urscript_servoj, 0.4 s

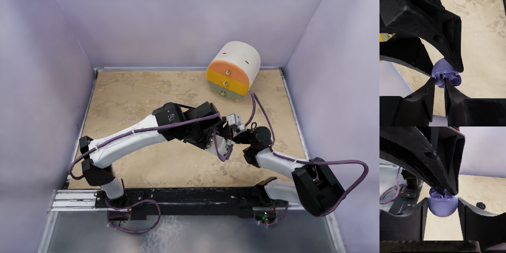R joints 28 69 20 75 -62 18, 170 -38 261, -5 98 21, 100 3 7, 49. L joints -71 97 110 -75 -6 51, 171 -28 282, 24 -41 -88, -81 41 -41, 15. Camera -166 9 950, 49 0 -87, 0 -100 0
servoj([0.4948, 1.2065, 0.3432, 1.3153, -1.0825, 0.3186]) # right
rq_move(115) # right
servoj([-1.2319, 1.6913, 1.9229, -1.3129, -0.1057, 0.8977]) # left
rq_move(212) # left

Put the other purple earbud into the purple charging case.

servoj([0.4950, 1.2067, 0.3400, 1.3148, -1.0803, 0.3200]) # right
rq_move(238) # right
servoj([-1.2299, 1.6811, 1.9213, -1.3141, -0.1000, 0.8980]) # left
rq_move(255) # left
